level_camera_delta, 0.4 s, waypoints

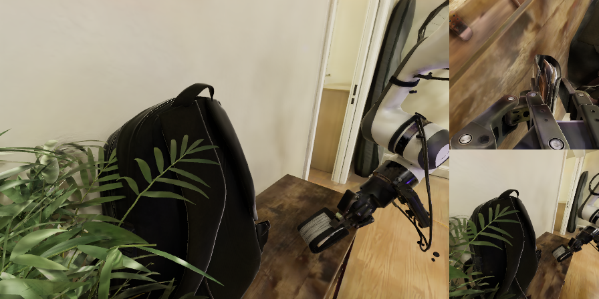R 312 408 480, -72 68 -17, -66 -74 -15, 28. Camera 502, 1 37 93, 100 -2 0

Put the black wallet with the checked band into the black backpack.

R458372517494517488472
